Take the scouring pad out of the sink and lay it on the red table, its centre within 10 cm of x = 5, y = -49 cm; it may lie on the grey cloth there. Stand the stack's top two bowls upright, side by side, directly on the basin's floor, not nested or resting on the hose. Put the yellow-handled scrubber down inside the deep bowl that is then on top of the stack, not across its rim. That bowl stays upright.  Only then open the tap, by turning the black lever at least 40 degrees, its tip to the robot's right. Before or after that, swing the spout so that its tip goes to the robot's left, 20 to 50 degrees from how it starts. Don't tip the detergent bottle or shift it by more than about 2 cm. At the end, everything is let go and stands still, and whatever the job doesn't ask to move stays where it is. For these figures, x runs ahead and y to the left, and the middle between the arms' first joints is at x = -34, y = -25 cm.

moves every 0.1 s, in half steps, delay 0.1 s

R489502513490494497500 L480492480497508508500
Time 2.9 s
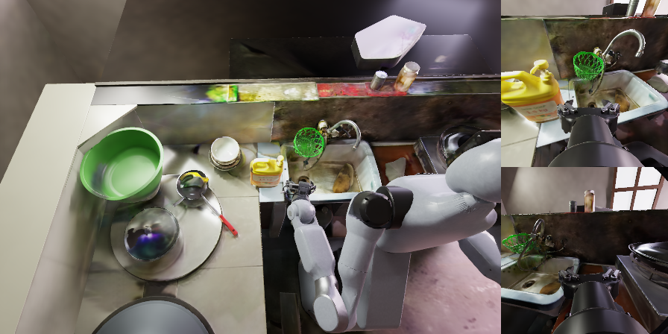C560 R693801411481528594598500520090e722747258 L558802405517560578598500478090e562747258

R477502524478488496500 L458482459492518515500
R475486531480488496500 L446482456492518517500e455426485
R475484531483488494500 L440482461492516517500e457430491
R473490531480486496500e548552557 L438484461492518517500
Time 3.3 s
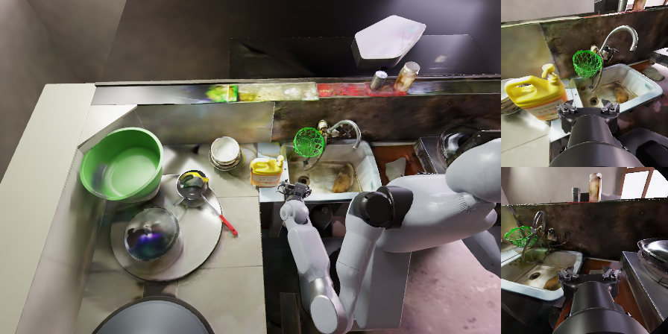C560 R688803415475545586596501527090e728753265 L550798398521565573594508466090e557738256

R474488533482486496500e551558568 L433480465492518519500
R474488537481486494500 L426484474490520521500
R470490539477484493500 L423482484490522521500
R474484535484488496500e659490650 L439488491494516517500
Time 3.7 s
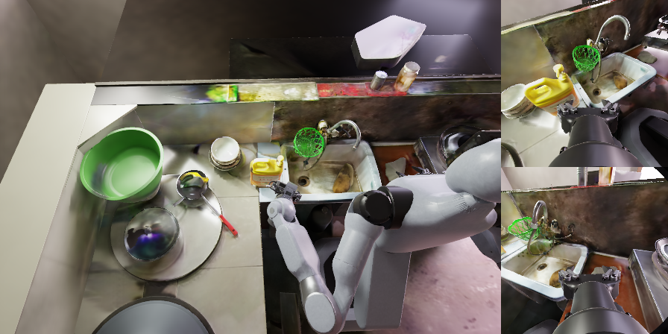C560 R683803421469559574593505535090e743760284 L538795393523572565586517451090e548729258

R475492530485484490500e679438686 L438488497494516517500
R469500527477484492500 L434488499492520517500
R481498530481486490500 L433486503492518517500
R481500528483486492500e560432653 L431488503492516517500
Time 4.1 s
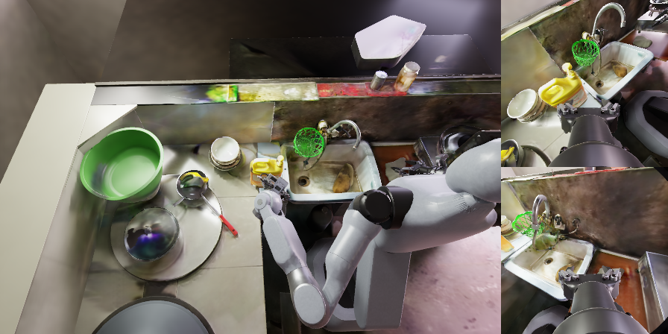C560 R678802426465571562590506543090e770752319 L526792392522578559576524440090e539723263

R475504526479486494500e544424653 L429488505492518517500
R485500531481488492500 L427488506494518517500
R481502528481486492500 L427488510492518517500
R479506528477486492500 L424488514492520517500
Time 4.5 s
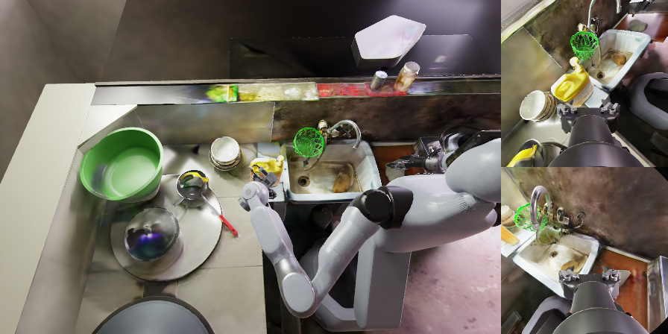C560 R673803429462579548586511550090e776740343 L515790393520582553566529430090e531720269

R483506526479488492500e495412620 L432488517494518517500
R483508526477486492500e483398621 L432492519492516517495
R479510524475486491500 L433494527492520519495
R485510525479488492500 L439492528494518515500
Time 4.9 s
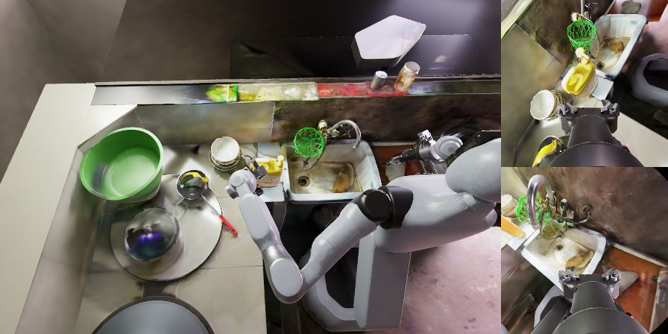C560 R667805431461587530581517555090e775726365 L502789397517587546551532420088e522716278

R481514524493502493500 L443496530492516515485
R472522519499516494500 L438498538492518519486
R461522504498514498500e464486557 L448496539492518517490
R458526498502518498500e462492554 L447498541492516515484
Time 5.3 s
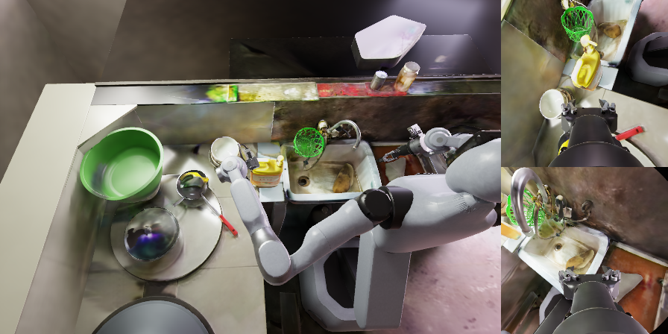C560 R660808435465590526584518550090e767716383 L489788405511591539534533412073e513714292

R460532500506524497500 L447502547492518517486
R451534485506522499500 L451502549492518515490
R452538479506522499500 L451502547492518515483
R450542475506524499500 L446502551492518517485
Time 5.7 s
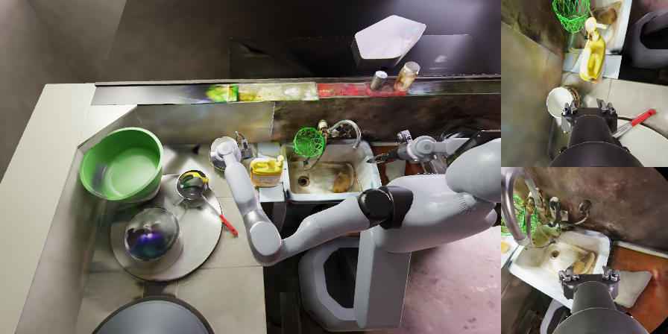C560 R654813437472589536592514537090e759719392 L481788413506594534520532407058e508712303

R451542473504522498500 L451502549492518515490
R451542473504522498500 L451502549492518515484
R452544479506524499500 L445502548492518517486
R454544477506522499500e427574526 L451502549494516517490
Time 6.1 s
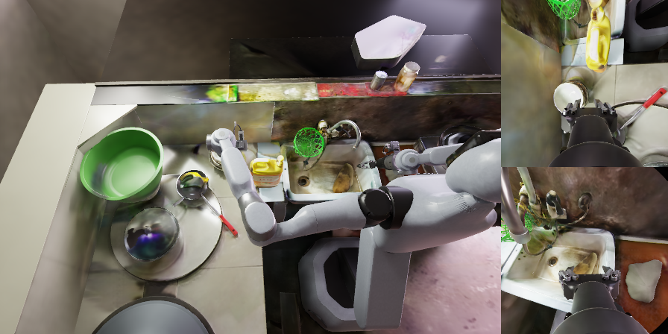C560 R643821433482587546598511518090e744732402 L470789425498596527500527404035e505711318

R459554484506526499500e421580522 L471500529497508510500
R459562490506532499500 L489502507
R473548493502522498500 L494502495
R486552503498522496500 L498502496
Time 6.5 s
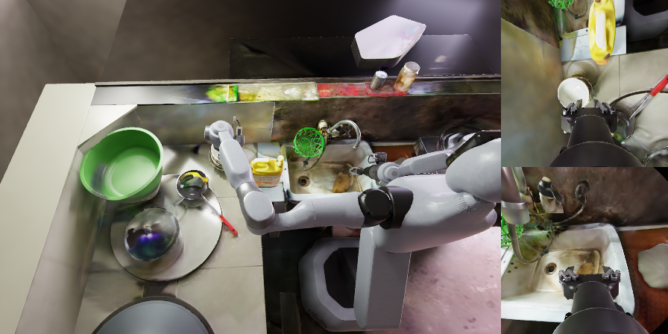C560 R635831430491585552600510501090e729745406 L467788429495596527496526404033e504710325

R494562519499530494500
R488554515498524496500e439530508 L498502498
R498554520499524494500e449526503
R505558527499526494500
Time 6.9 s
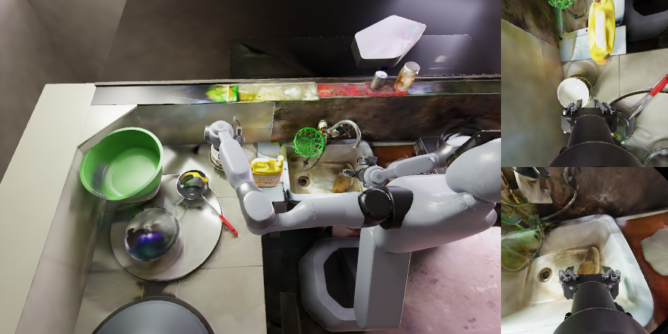C560 R634842434504585552598506483090e718752407 L466789429495596526496526404033e504710325

R505560525499526494500
R506536517498516496500
R501528510498512498500
R503528512498512498500
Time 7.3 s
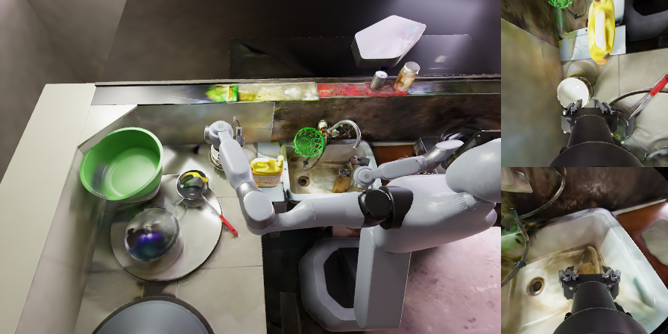C560 R635850438513586550595503470090e711757406 L466789428495596526496526404033e504710325

R501530510498512498500
R501524510500512498500
R499520506500510498500
R500516504498506498500
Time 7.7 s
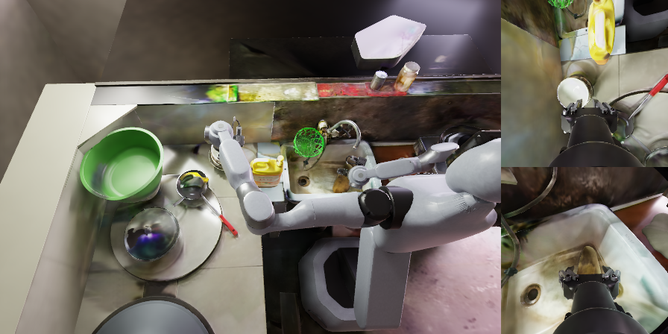C560 R636855439518586549593502463090e708759405 L466789428495596526496526404033e504710325

R502514504498506500500e495516489
R502512504e495518487
R500514502500506500500
R502512504500506498500
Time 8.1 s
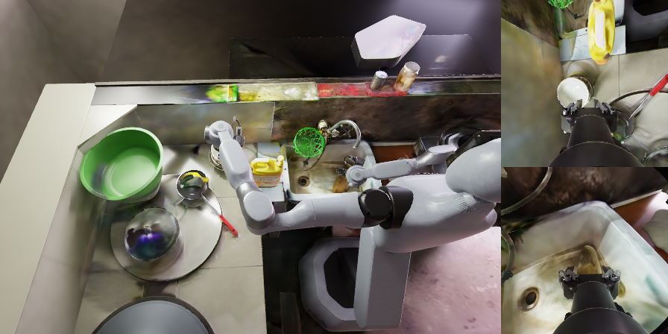C560 R636858441520586547591501459090e706762403 L466789428495596526496526404033e504710325

R500508504
R500504502
hold
R496502498
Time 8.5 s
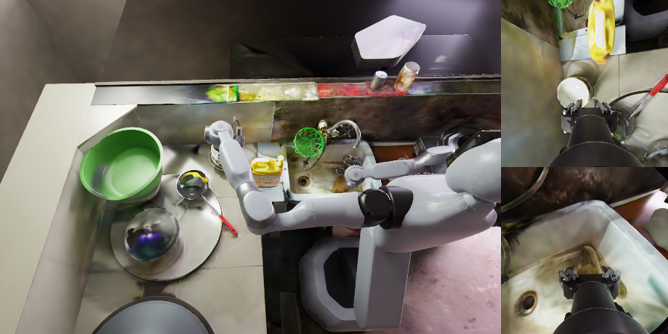C560 R636858441522585547591500458090e705762403 L466789428495596526496526404033e504710325

R496502498
hold
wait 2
R509526511500502500500 L500526504
R520552522500504500500 L499554510502500498500
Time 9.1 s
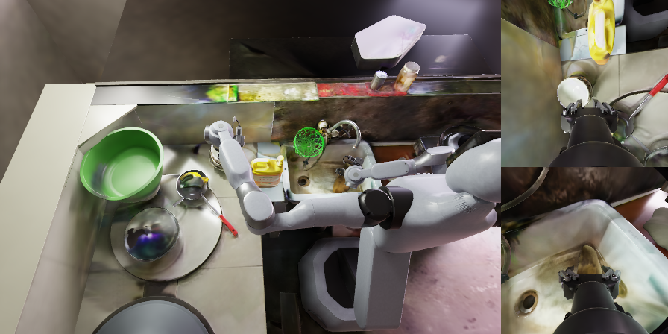C560 R635860442521586547591501458090e705763402 L466790429495596527496527404033e504710325

R524544519 L499546506
R518532516 L500540504
R512532517e500522480 L501542512
R514538520e500526478 L501548510
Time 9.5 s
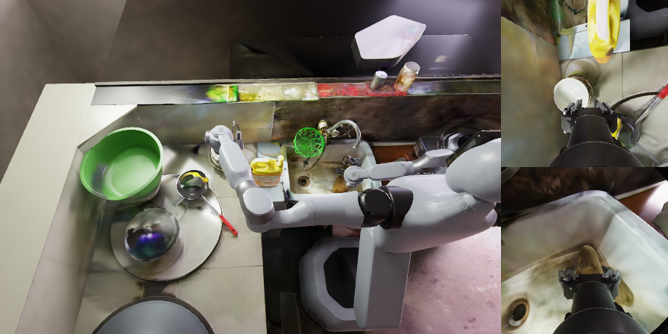C560 R639868446522586547590501457090e705766400 L466800431496596527496527404033e504710328

R514538518 L497542510
R511520513500502500460 L497522506502500500467
R504506504500502500460 L500508502502500500467
R500500500500502500460 L500500500502498500478
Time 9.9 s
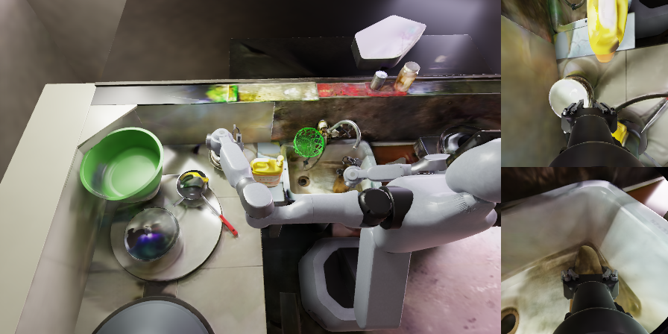C560 R640873448522586546590500456078e704769398 L466805432496596527495527404014e504710331

R502500500500500500460
R502500500500500500460
R500500500500500500460
hold
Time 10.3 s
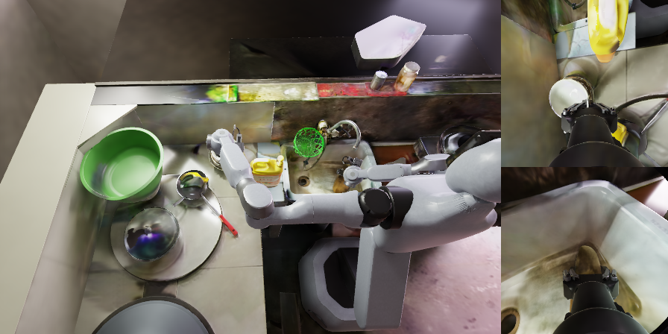C560 R640873448522586546590501456075e705769398 L466805432496596528496528404005e504710330

hold
R502486500 L500482500
R502470500 L500464500
R498460504 L500446504
R496458504 L503438510
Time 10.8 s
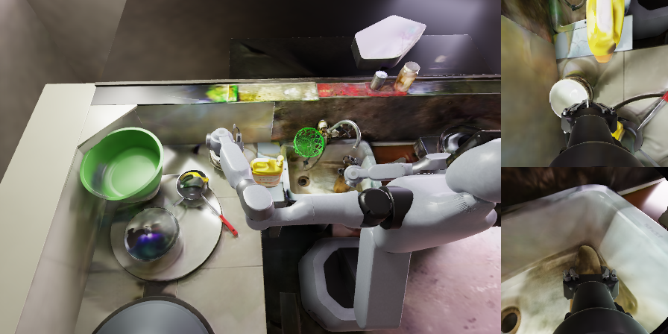C560 R641869447523586546590500456075e706768399 L466800430495596526497526404005e504710329

R496474504 L503446510
R498488504 L503458508
R500496502 L503468506
L503472506
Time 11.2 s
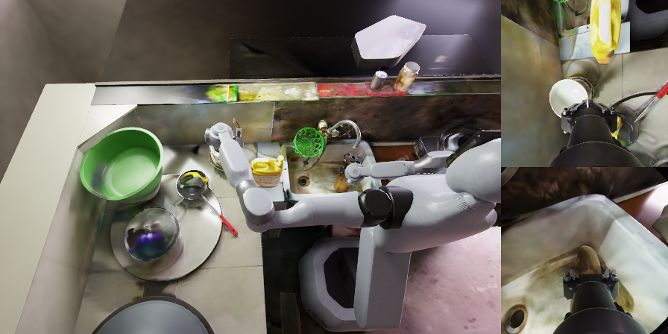C560 R640866447522586546590500456075e707766400 L466794431496596527497527404005e504710327

R502498504 L503476508
R502498504 L501478506
L501480506
L501480506
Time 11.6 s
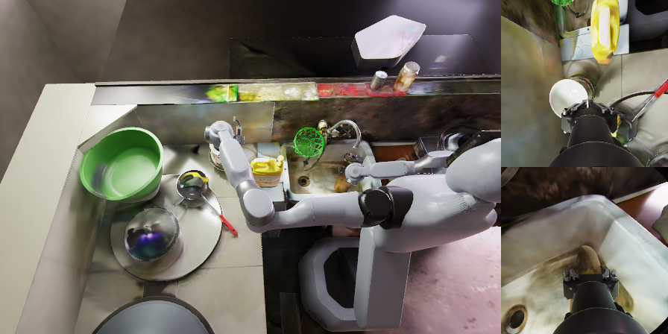C560 R641866448522586546590500456075e707766400 L466790431495596527497527404005e504710327

L503480506
L501484506
L501488506
L501490506
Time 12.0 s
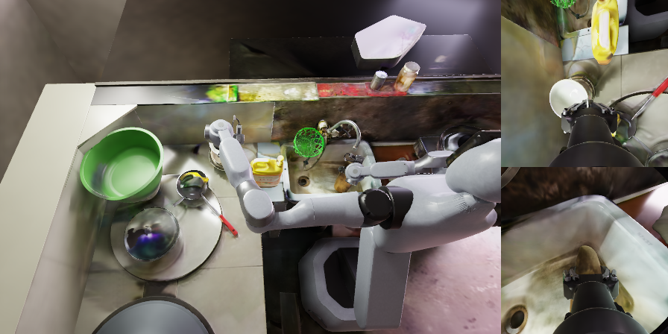C560 R641866448522586546590500456075e707766400 L467789430495596527497527404005e504710326

L501492506
L501492506
L501492506
L502494504
L502498502
hold
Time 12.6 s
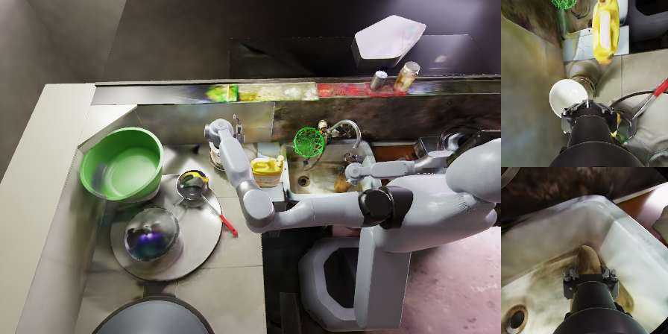C560 R641866448522586546590500456074e708766400 L467788431496596528496528404005e504710324

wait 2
R498488504506492503490 L507500473
R493476507509484507490 L514500443498496498497
R495472508511480507490 L516502425498494498497
R496482504508486505490 L515500455
R494482501508486505490 L517500456500498500497
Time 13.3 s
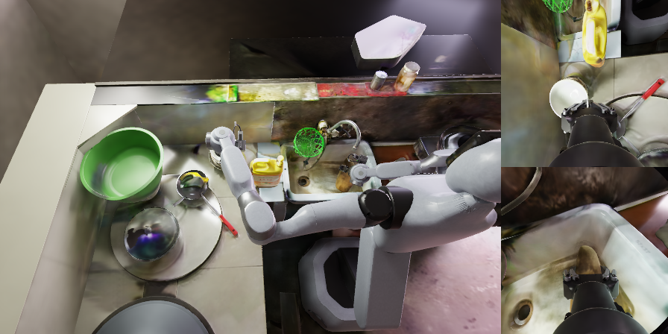C560 R640861450513583554594507466074e714764400 L469788420496596527499527404005e505711314

R491476507512482505490 L520498444500498500497
R495472508512478505490 L518502425498496498497
R496482502508486505490e531500489 L513500455
R498478500508486505490e534500487 L517500458500496498497
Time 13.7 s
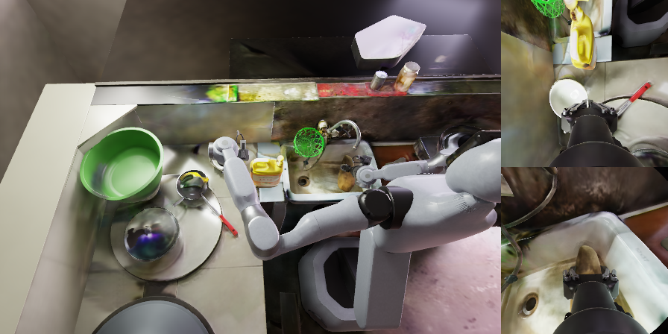C560 R638856452504579561596513477074e719761400 L472788409496596526501526404005e508712304

R494474495509482507490 L520498446
R498466498511480507490 L520502426498496498497e527488432
R498478498508488505490 L515502455e516482459
R498470496500486500490 L517502456500496500497
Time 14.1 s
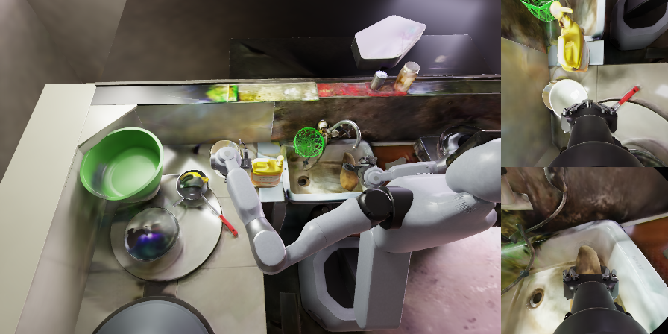C560 R638851452493575566598519489074e727759399 L475788398496596526504526404005e512712294

R497454494498480498490 L520502444
R500440498498478498490 L522504426498494498497
R499462494498484498490e528480497 L517502456
R503458492496484498490e533478493 L523506458498496498497e524484464
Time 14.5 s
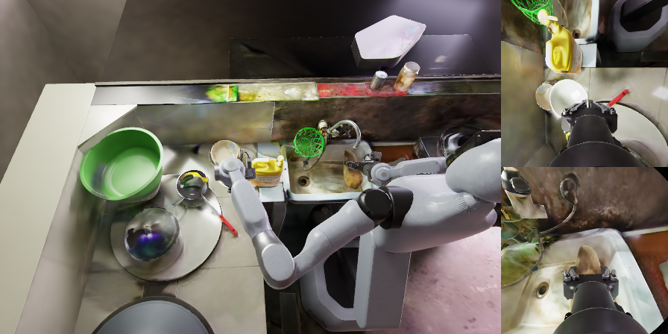C560 R638841452486576564599517502074e734752400 L478788386496597526508526404005e518711283

R506446485494480495490 L532508447e533484453
R509428489494478495490 L535512431498494498497
R501452494496484498490 L525510458
R521462496496488498490 L532516465500508498497
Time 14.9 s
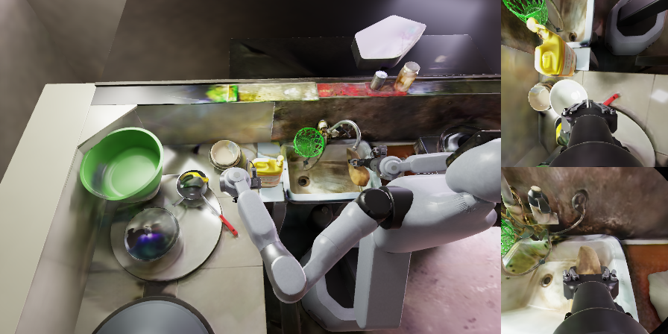C560 R639831450480579558598514514074e742745399 L484790376497597525511525404005e524709275

R539464488495486493490 L545520458500520496497
R551454495497488494490e555462476 L552524447498522496497
R553468496497494494490e548476469 L554526462498522496497
R565484497497502492490 L559530470499524494497
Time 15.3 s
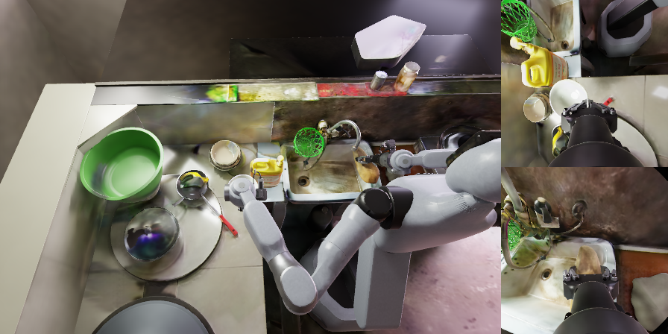C560 R649824448479582554597511521074e750738395 L493793368502597526498526403005e530709268

R573490498497504492490 L563532473499526494497
R544492499 L540520482498514496497
R546498501498502496490 L543518490500514496497
R557502496497500494490 L555524492500522496497
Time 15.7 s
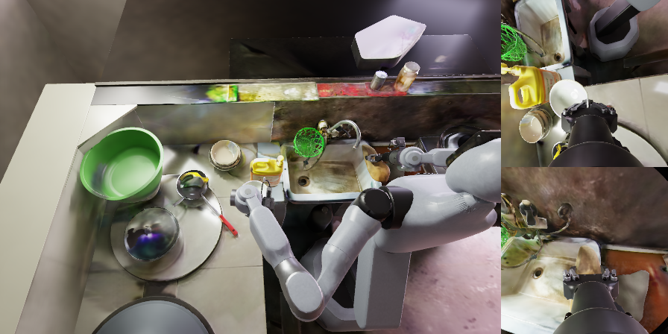C560 R659823448483583553598507519074e758734389 L502797365508597525485526404005e534709265

R578504500497504492490e541490456 L572532489499526494497
R546504499e525500470 L547520495498516496497
R545506497498502496490 L548518501502514496497
R559506496497500494490 L560520504504518496497
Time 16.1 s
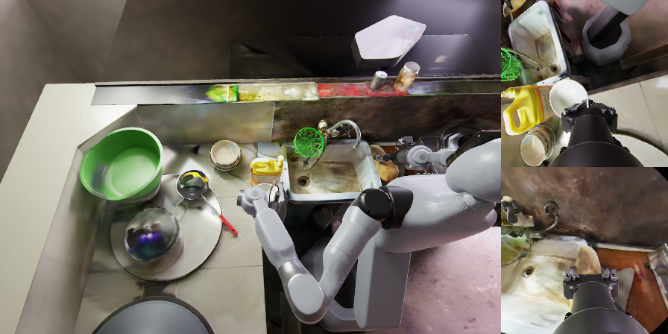C560 R671823448488585552598504517074e764732383 L511802364513596523472526407005e535710264

R579508498497504492490 L578524504503522492497
R566510499 L577522512505520494497e500492498
R555514494 L577520518508516497497e502490498
R555514492e527496453 L581518517508514497497
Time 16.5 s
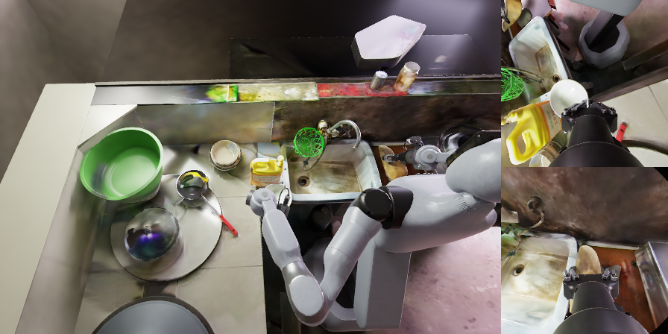C560 R684824448491585551599501516074e769729376 L525806366519595525461531413005e536711263

R537512492e518502468 L555512508504508496497
R529516493 L552508518504508496497e489488509
R531520495 L560510526506510497497e482484514
R545528493 L577512528507516495497
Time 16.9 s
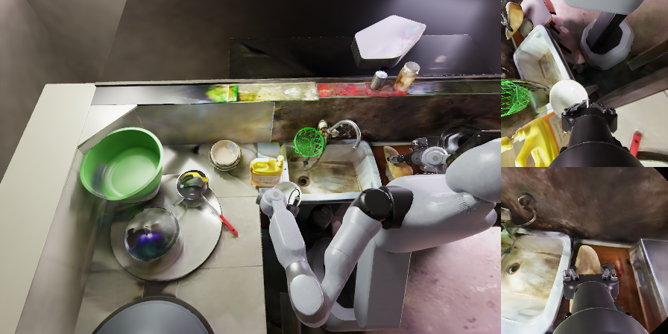C560 R690826447491585551599501516074e772728371 L535807370521594528457534417005e536711263

R531520493 L553510516504510496497
R515522494 L550508521504508496497
R504524496 L559510528506510497497e473490523
R505532494 L577508536509514495497e464488532
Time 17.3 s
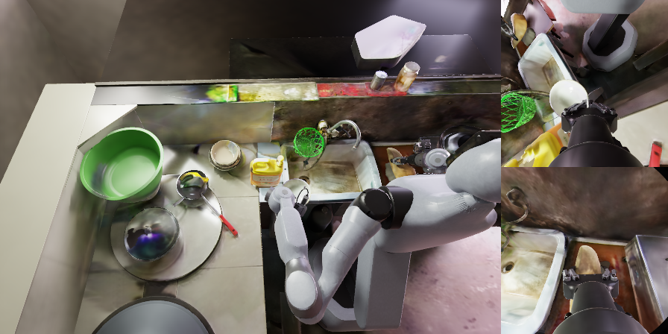C560 R695830447491585551599501516074e774727368 L545809375524592530452538421005e533711266

R502522496 L553508516504510496497
R502512496498500500516 L548508517502508498497
R500504498498500500516 L557508530502508500497
R500504498498500498514 L574506538502512500497
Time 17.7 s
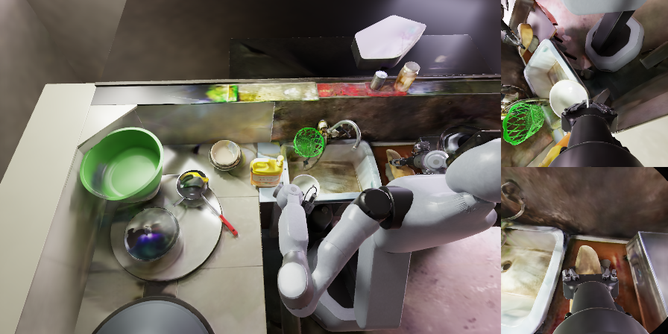C560 R695833446491586551599501516080e773728369 L555810380527591532447542426005e528711271

R502504500500500498505 L550504521502510500497e466500541
L548504521502508500497
L555508530500508500497
R502502498 L570506538500512500497
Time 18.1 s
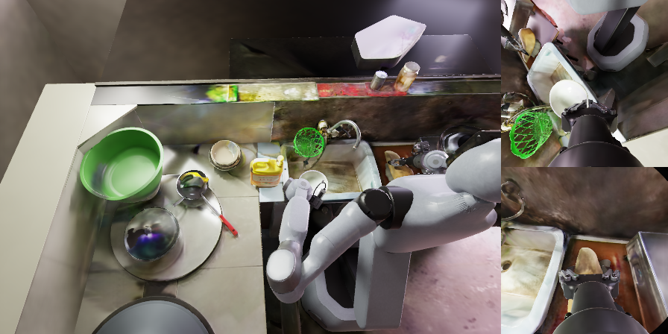C560 R695833446492586551599500516089e773728369 L567811388528591532442542430005e519712282

L548504523500508500497
R503484490 L546506523500508500497
R502466484 L553510532502508500497
R500450484 L566508539502510500497
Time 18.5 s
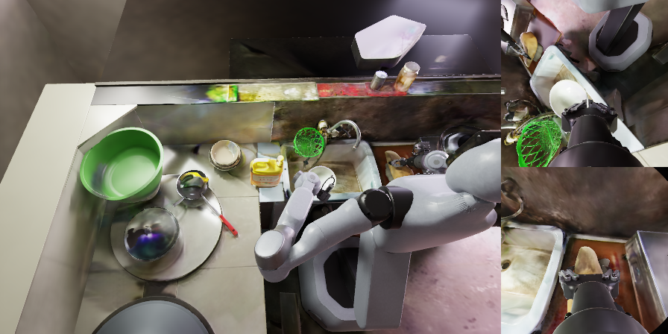C560 R696832445492586550599500515089e774728368 L575812394528591532439542433005e512713295

R497464494e510494479 L546506523500508500497
R495466491e510496479 L544512523500508500497
R494460483500496502500 L549522531500508500497
R490452479 L558526538500512502497
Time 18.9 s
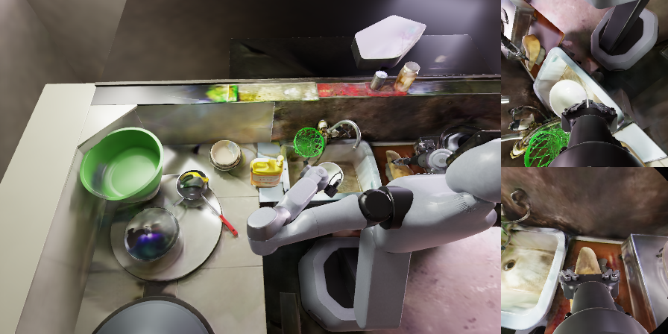C560 R696824441492586550599500516089e776725363 L586814402530590531435543438005e505712318

R493464489 L536520522500506502497
R484464482502490500500 L532526521496504504497
R481458474500482500500 L539540526489504507497
R475448471500478502500 L547546535489508509497
